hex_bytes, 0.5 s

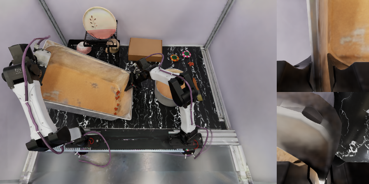R -72 853 480, -75 66 -6, 66 75 0, 14. L -483 584 375, -50 72 47, 82 58 -2, 21. Camera 937, 0 88 48, 100 0 0

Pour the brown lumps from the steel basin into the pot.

9737123B57479E568AFFF99284566783CA296D5FFF
